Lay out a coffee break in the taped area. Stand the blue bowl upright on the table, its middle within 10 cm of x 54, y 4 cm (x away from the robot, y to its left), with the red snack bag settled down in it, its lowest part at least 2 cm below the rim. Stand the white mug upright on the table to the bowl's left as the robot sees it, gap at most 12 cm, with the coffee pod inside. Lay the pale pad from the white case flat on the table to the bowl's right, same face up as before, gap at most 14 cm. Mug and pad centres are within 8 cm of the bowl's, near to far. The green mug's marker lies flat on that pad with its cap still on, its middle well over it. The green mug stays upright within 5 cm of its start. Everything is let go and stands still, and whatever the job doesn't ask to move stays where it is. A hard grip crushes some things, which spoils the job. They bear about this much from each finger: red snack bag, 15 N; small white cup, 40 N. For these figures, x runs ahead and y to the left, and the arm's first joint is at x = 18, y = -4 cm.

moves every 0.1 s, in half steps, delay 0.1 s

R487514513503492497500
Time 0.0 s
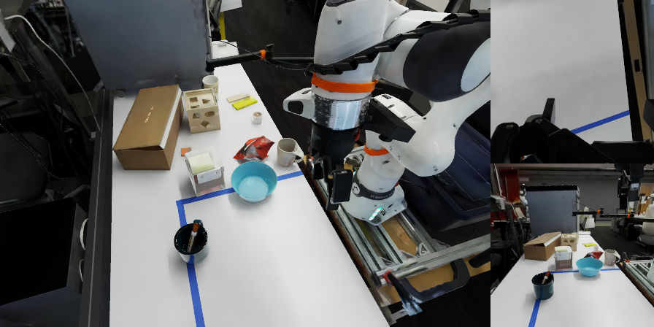C550 R540615329506597477506476403089e645550393

R474528525504484493500
R458544540511474488500
R444556551514466485500
R433560553520462482500
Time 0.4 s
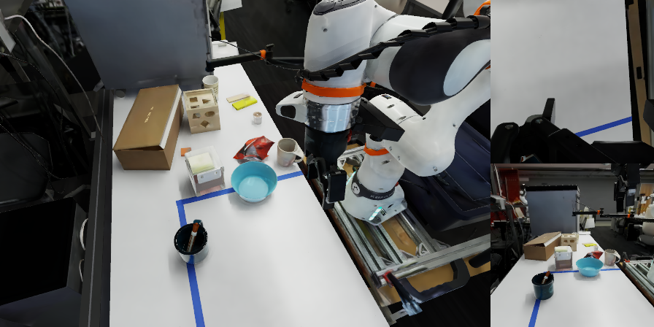C550 R538619333510597480513479403089e642548392

R425556553524458483500
R421550550530456486500
R422546548532454487500
R423544544531452489500
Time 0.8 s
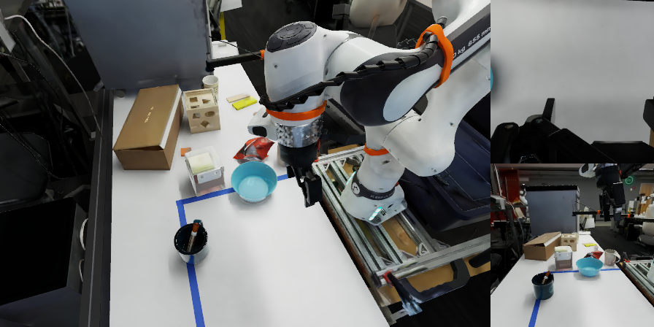C550 R530629341519598495531489405089e628541388

R425542543533452489500
R427540541533452491500
R430538538533452491500
R431538536531450490500
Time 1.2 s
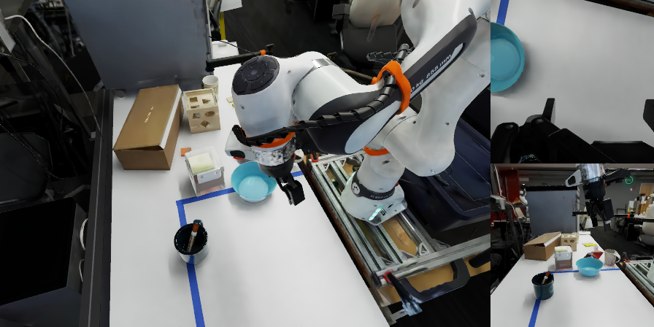C550 R522637349523596515551501414089e613537383

R429538535530450492500
R427538535528450492500
R425538533528450492500
R425540533527450490500
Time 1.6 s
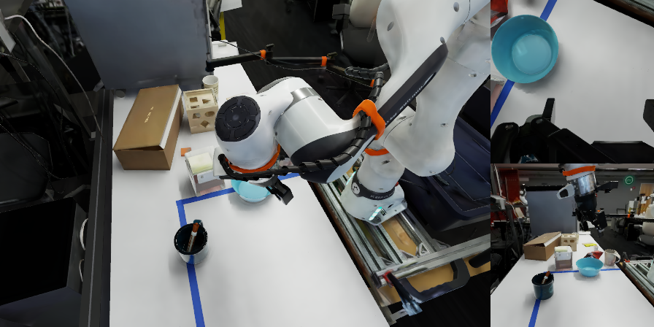C550 R514643356521591535570511430089e602536378

R426540531527450490500
R426540531527450488500
R426540531525450487500
R426540531526452485500
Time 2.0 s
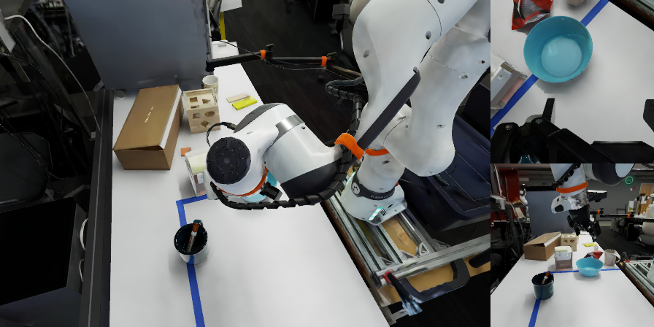C550 R506649362515584552586515451089e592537374

R426540531526452485500
R424540530528452484500
R424542530528454484500
R422542530530454484500
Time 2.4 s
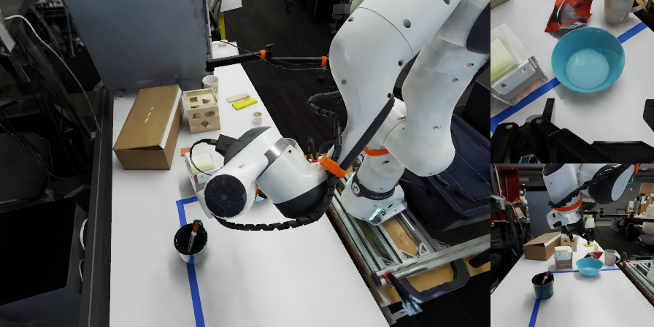C550 R498655369508575566596513474089e582539370

R422544530530454484500
R420546529532456485500
R420546529532456487500
R415548532531456489500
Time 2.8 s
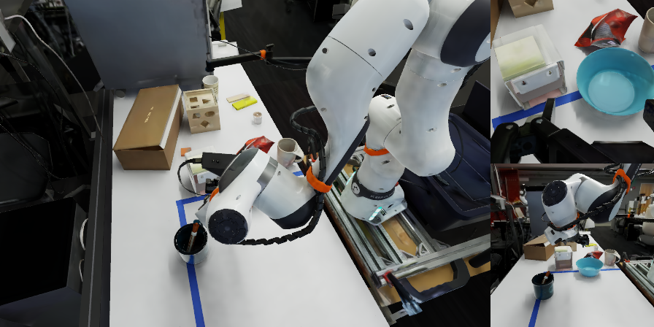C550 R489662375497563578600507498089e573542367

R415548532530458492500
R431536524522470495500
R438534521517474498500
R441528518515478499500
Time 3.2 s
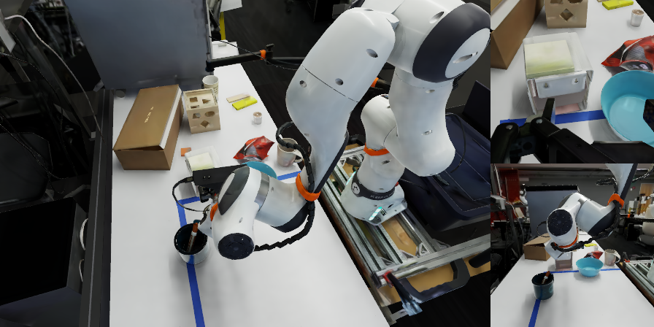C550 R481668381484551585598501518089e564546364

R441524518514478501500
R447522515512482503500
R453520510507486504500
R457518507505488505500
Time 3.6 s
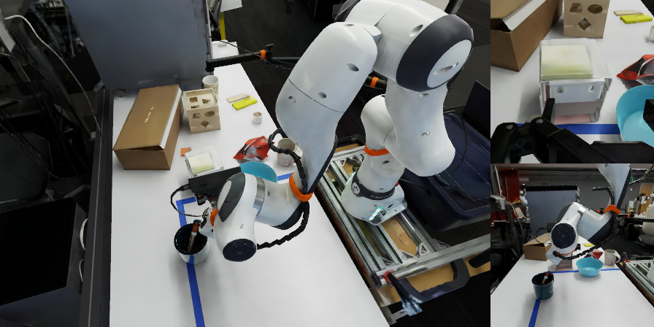C550 R475672384476545586596498528089e560549363

R462514504503490507500
R464514504503492507500
R466512505503492507500
R466514505503492507500
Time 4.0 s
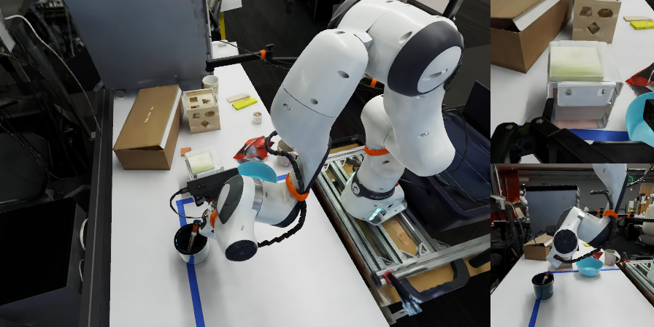C550 R472673386472542586595497532089e557551362

R469512503501492506500
R473510500499496506500
R476506497499498506500
R479504495499498506500
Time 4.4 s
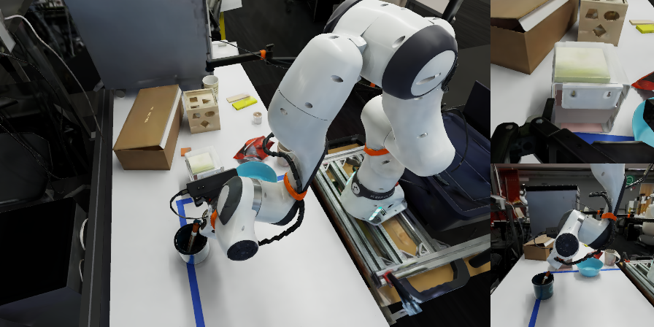C550 R471675387469541586594497535089e556552362

R480502496499498506500
R480502496499498506500
R482502496499498506500
R484502497
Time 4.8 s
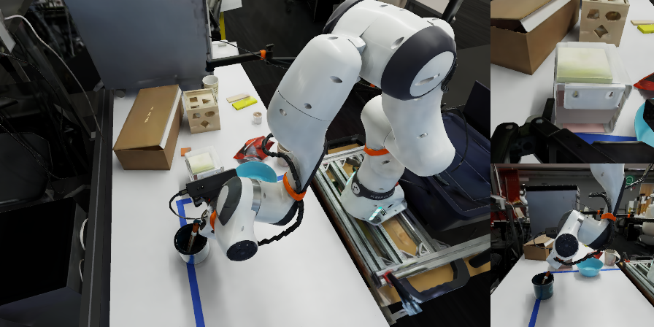C550 R470675387469540586594498535089e556552362

R490504498
R494502499
hold
hold
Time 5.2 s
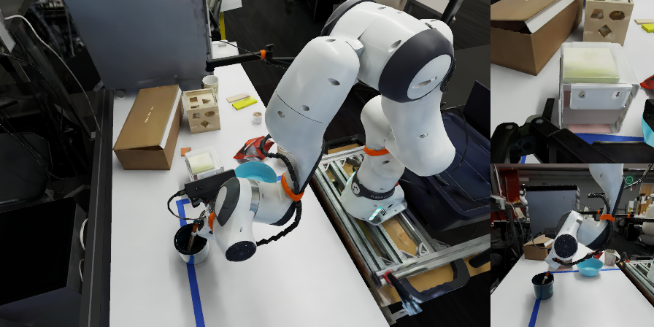C550 R468675386468540586593500536089e555553361

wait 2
R496504518
R488506534
R482512555500498500500
R478518571
R477520575
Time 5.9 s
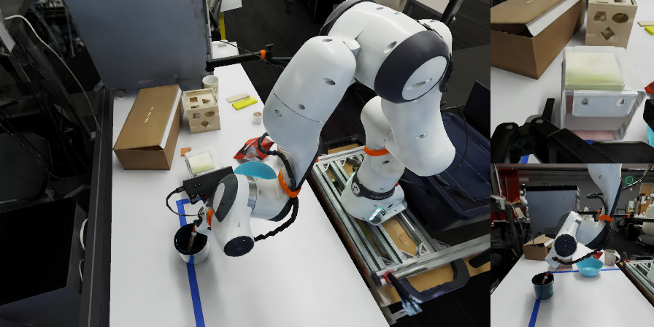C550 R466676391466539585593500537089e554553362

R480520569
R483518556
R484514544
R486512534
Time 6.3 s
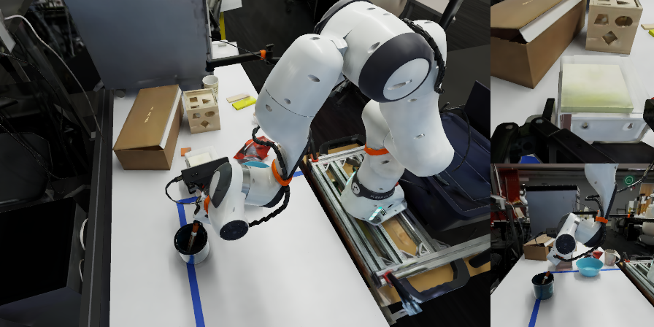C550 R463678401466539586593500537089e552554365

R488510528
R490510525
R491508523
R491508523
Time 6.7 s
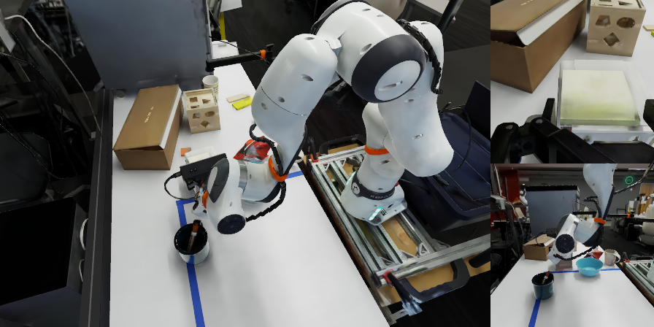C550 R461679405466539586593500537089e550555366

R491508523
R491508521
R495508515
R495506511
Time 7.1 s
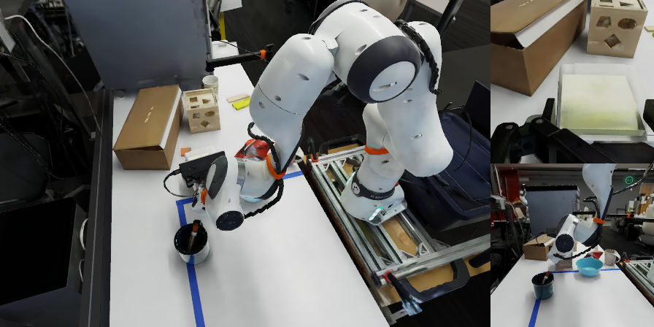C550 R460679407466539586593500537089e550555366

R499506506
R499504504
R499504504498500500460
R499504504498500500460
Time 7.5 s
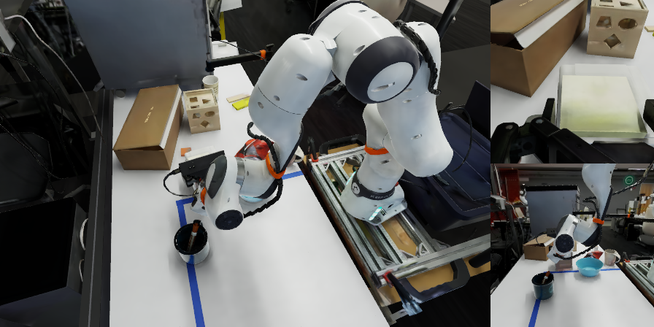C550 R460680408466539586593500537087e549556367

R499504504498500500460
R500504502498500500460
R500504500498500500460
R502504498498500500460
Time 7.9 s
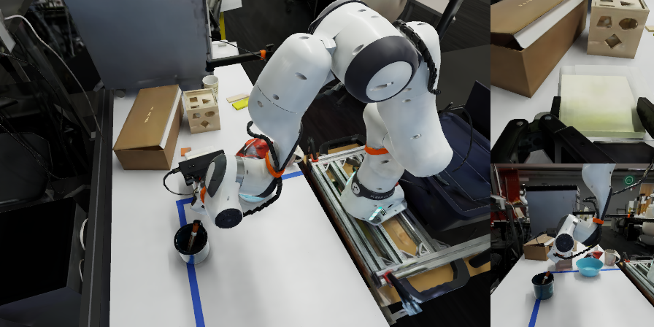C550 R459680409466540585593500537077e549556367

R502504498
R502504498
R502504498
R503504497
R503504497
R503504497
R502504498
R502504498
R503504497
R503504497
R503504497
R502504498
R502504498
R503504497
R503504497
R502504498
R502504498
R509484488
R513464478
R530448457
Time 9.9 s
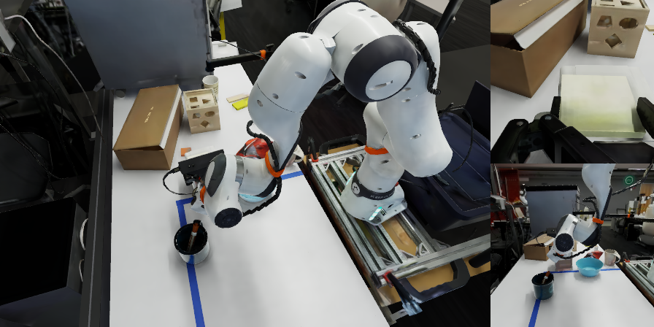C550 R459680408466540585593500537077e550555367

R548436443502498498490
R568438433505498497490
R584444428510498494490
R590462428510496494490
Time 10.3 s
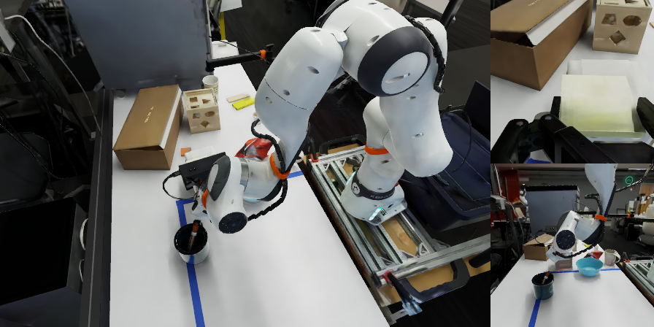C550 R461676400463541583592502539077e553553367

R590478428512496494490
R586494435510494494490
R581506440509494496490
R576520445507492497490
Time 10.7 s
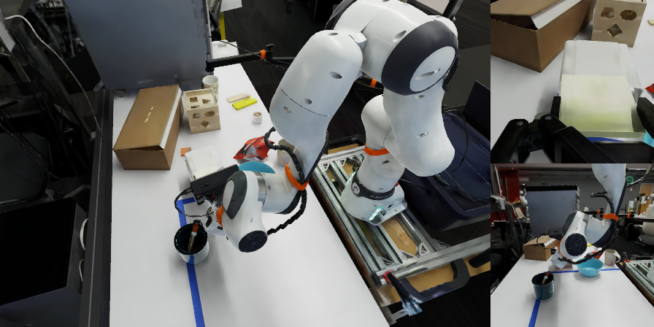C550 R470677388460541582590499544077e557551363

R571528448504492499490
R564538451502490498490
R556548453500488498490
R547558455498486500490
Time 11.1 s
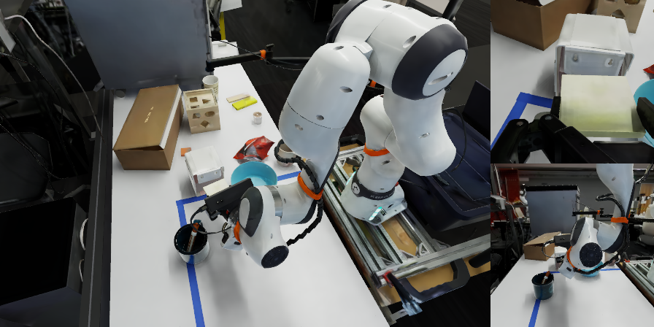C550 R478684378456543579587498550077e557551360

R538566457494484499490
R533572460492482498490
R531576464492484498490
R525572469494486499490
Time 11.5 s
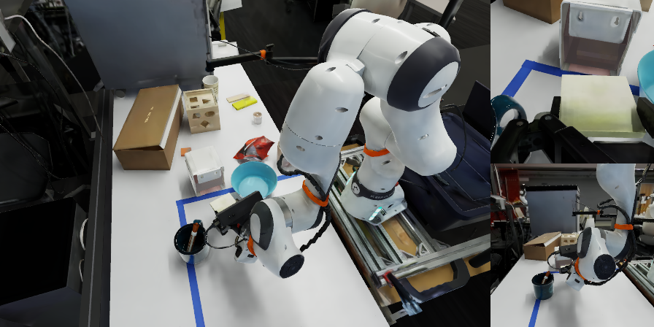C550 R483695371451548573583499556077e554555356

R522564474498488500490
R515554477500490500490
R506532483502494500490
R499526487
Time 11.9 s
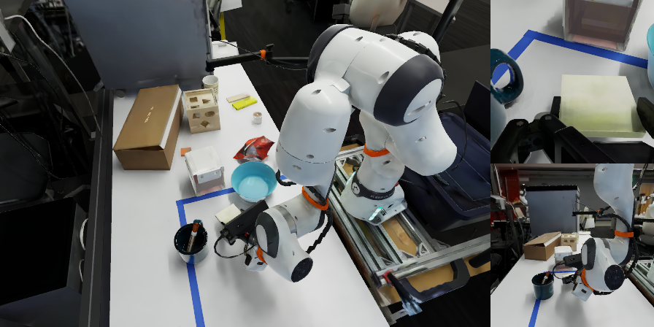C550 R487705368448551568579500561077e550560353

R494522490
R495520495
R495518495
R497514497
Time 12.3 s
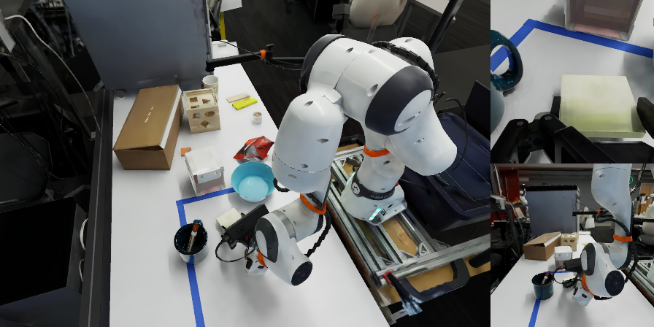C550 R487710367448552568579499561077e547563352

R495512497
R495512497
R495512497503498505490
R494508499503498505490
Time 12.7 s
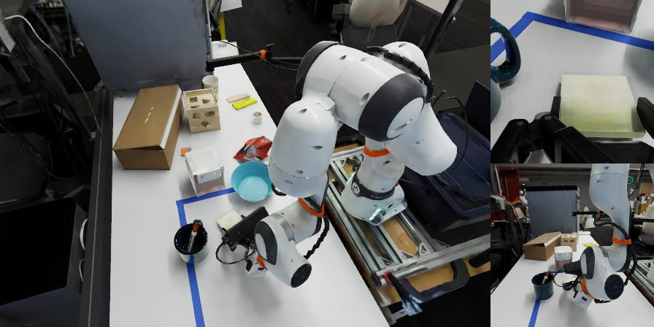C550 R487713366448552568579500561077e545565351

R494502499503498503490
R494498499505498503490
R494496501505498503490
R494496501505498503490
R494496501505498503514
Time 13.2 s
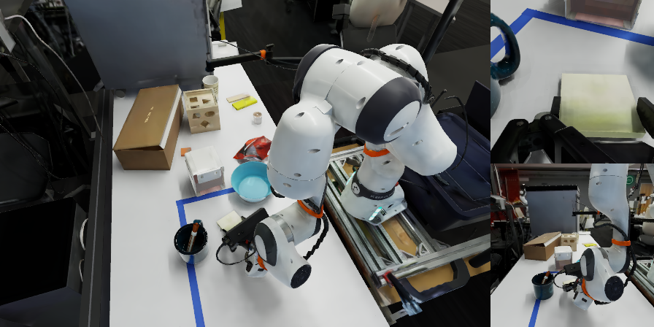C550 R487714366448552568579500561077e544566350

R494496501505498503511
R496496501503498503511
R498494502503498503506
R499492504
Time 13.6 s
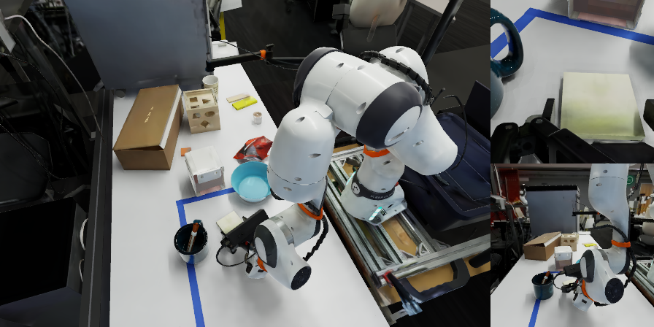C550 R487715366447551568579500562089e544567349

R499492506
R501492504
R501494504
R503496503
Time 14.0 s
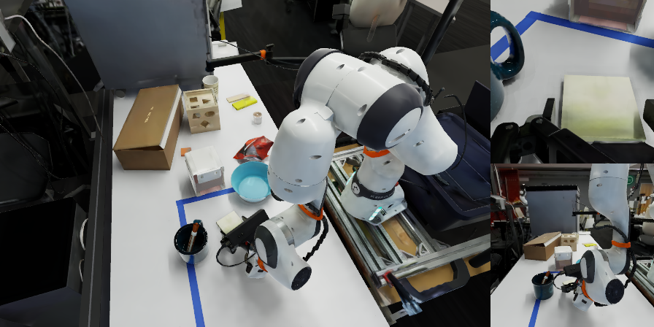C550 R486714366446550568578500562088e545567349

R504496501
R504496501
R504496501
R504496501
R504496501
R504496501
R502496500
R502496500
R500496500
R500496500
hold
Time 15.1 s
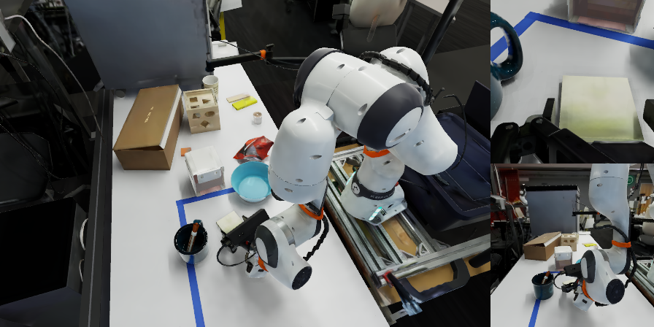C550 R486714366446550568578500562088e545567349

hold
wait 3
R508488490
R517472479
R531446462497502493500
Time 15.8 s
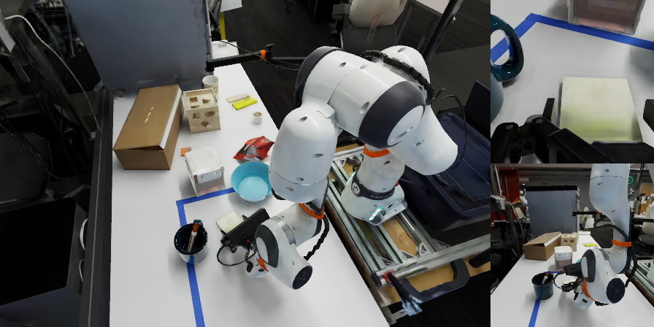C550 R487713366446550568578500563088e546566349

R544422450496506489500
R549410456495514474460
R548406461496518464460
R539410480495522456460
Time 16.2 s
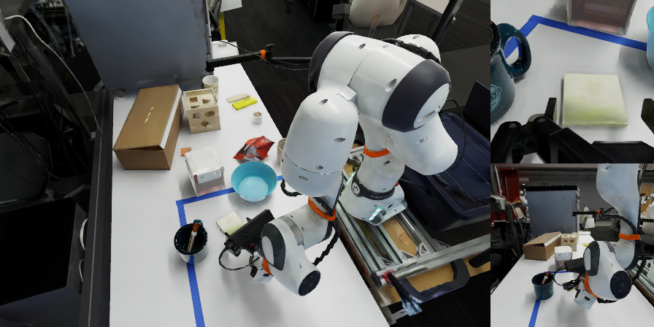C550 R492703359453554569581495559075e553558352

R533422491492524451460
R524434512489524448464
R518444522485524447473
R505456532481522449483
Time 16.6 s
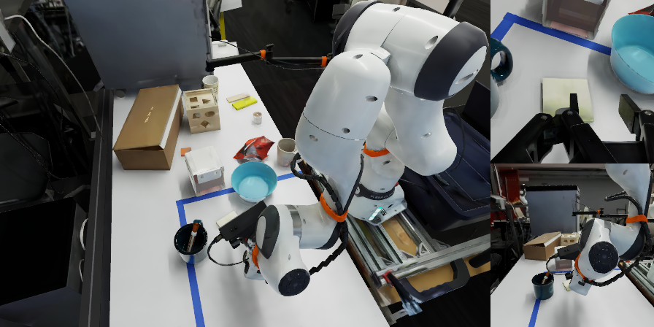C550 R496692360472562573585480549042e561550358

R494466536474518449493
R485478538468512452500
R479486538461508454500
R475494539456504459500
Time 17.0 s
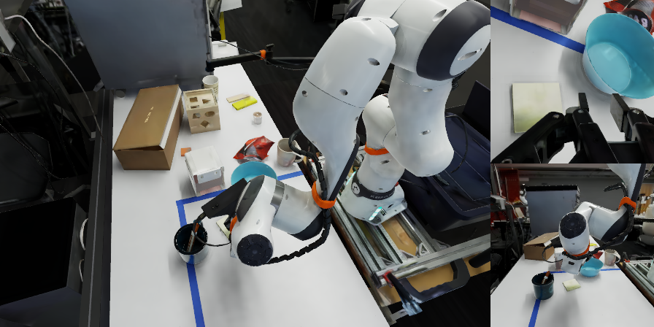C550 R497685368495572569582464544030e565546365

R470498541453502463500
R467504538450498466500
R465506537449496470500
R462510533453496473500
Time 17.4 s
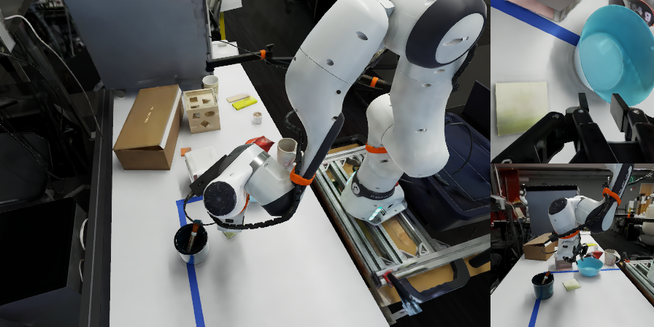C550 R496684377512584554576457549030e567544372

R461512528458496476500
R461514520463496482500
R461516508472496488500
R463522502478498489500
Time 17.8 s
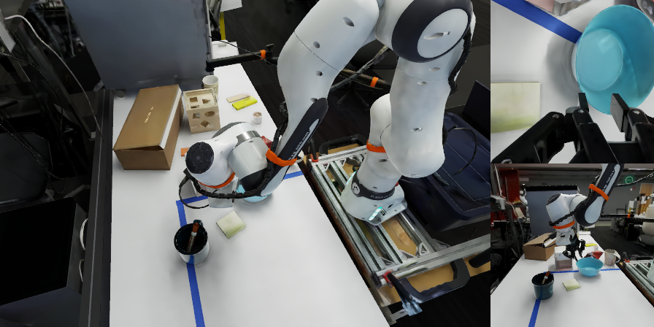C550 R494684384522589539571458557030e566544376

R464524498482498490500
R466526498484498490500
R465526502484500490500
R466524505484500490500
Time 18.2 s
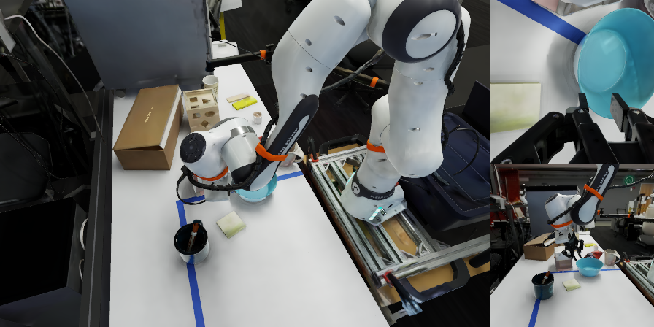C550 R493685386525591534568458560030e564545377

R468522505486500489500
R471518502488500491500
R474516496490500492500
R477512493491502494500
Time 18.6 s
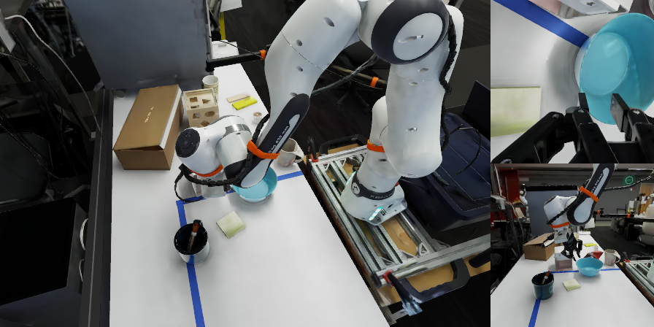C550 R491687388527591532567459561030e562546379

R477510491491502494500
R479510491493502494500
R479510491493500494500
R481510494495500497500
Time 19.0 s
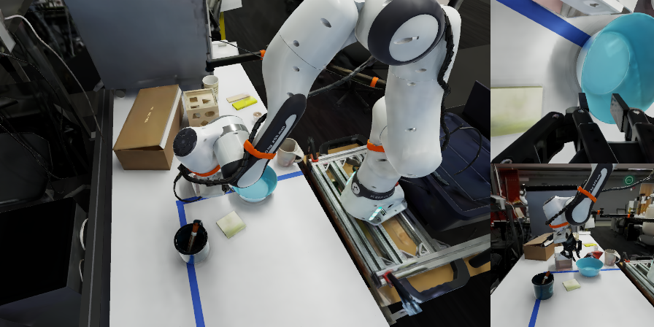C550 R490687387529591530567459562030e560547379

R485508495
R493504496
hold
hold
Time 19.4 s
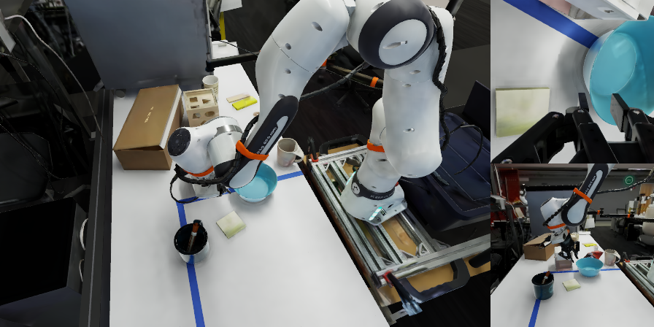C550 R488689387530591528566459563030e558548379

R502496498
R502496498
R504496499
R504496501
R504496501
R504496501
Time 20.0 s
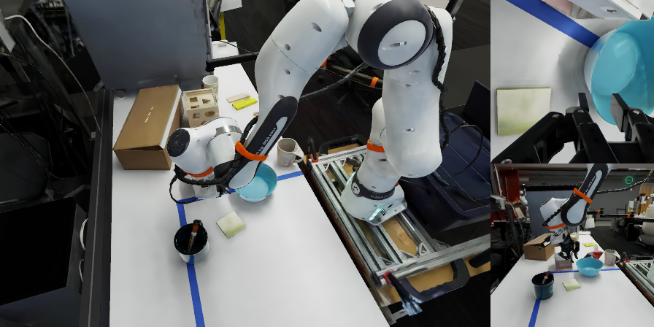C550 R488689387530591528566459563030e557549379

R504496501
R504496501
R508514508
R513534513
R518556520
R516570522
R510574519
R506572518
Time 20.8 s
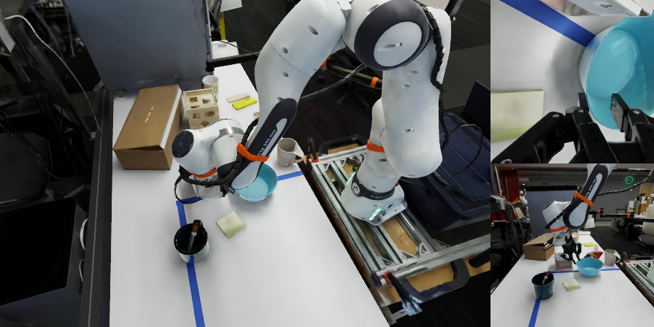C550 R491693389532591528566458562030e556549379

R503564515
R499554512
R497548512
R496538509501498506500
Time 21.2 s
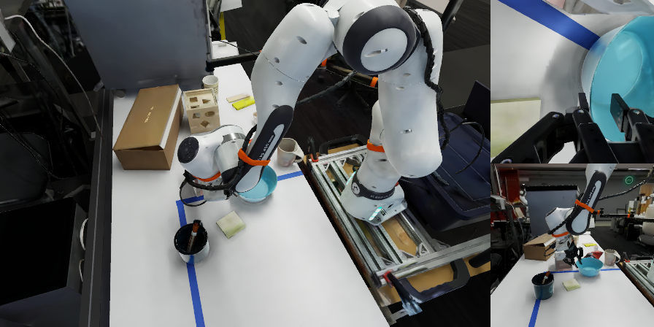C550 R493699391532591528566458562030e553551380

R496536507501500506500
R496536507501500506500
R496538507501500506500
R498540510501498506500
